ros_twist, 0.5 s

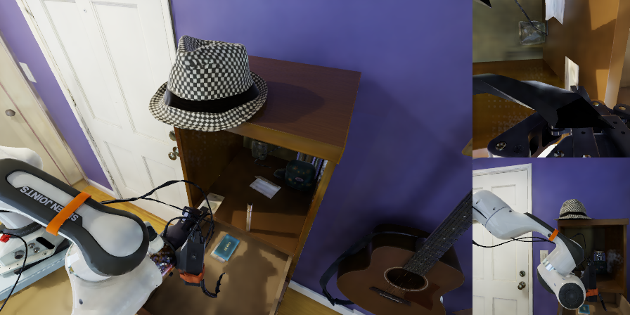R 441 -451 -332, 89 38 -25, -23 -10 -97, 2. Camera 255 -813 202, 50 59 -64, 76 -65 1

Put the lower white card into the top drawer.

twist: {linear: {x: 0.001, y: 0.000, z: 0.001}, angular: {x: 0.00, y: 0.00, z: 0.00}}
gripper: {position: 0.000}
